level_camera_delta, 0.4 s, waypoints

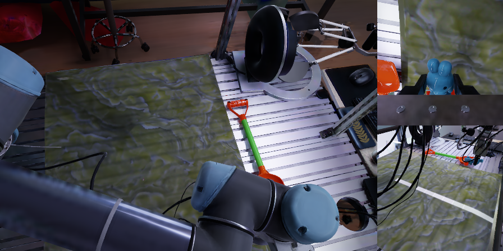R 177 719 93, -4 100 9, -93 0 -38, 39. Camera 819, 7 89 45, 100 -7 0

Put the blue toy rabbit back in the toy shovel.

R627503587475516492461
